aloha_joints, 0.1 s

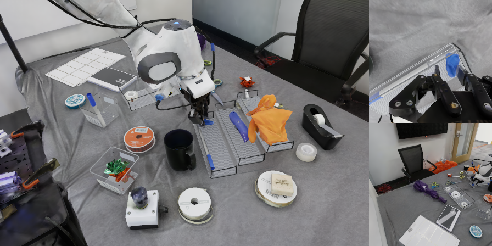R joints -22 47 2 -100 -2 159 37, 667 -230 35, 20 -5 -98, 82 55 14, 38. Camera 273 -745 601, 39 64 -66, 82 -57 -6
[-0.376, 0.823, 0.039, -1.742, -0.039, 2.773, 0.648, 0.43]

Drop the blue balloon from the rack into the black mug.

[-0.373, 0.871, 0.036, -1.686, -0.042, 2.771, 0.647, 0.43]
